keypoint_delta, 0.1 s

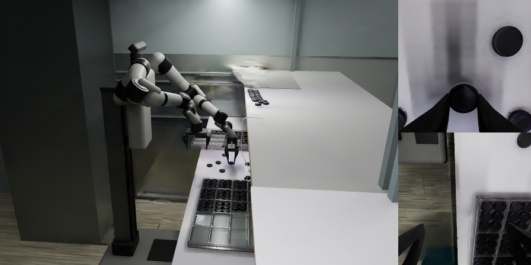R -10 658 1584, 3 100 -1, 100 -3 -9, 89. L 173 793 1716, -2 98 -22, -99 1 12, 28. Camera 826, 0 34 94, 100 0 0

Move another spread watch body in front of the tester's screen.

L533502528522501499486500504
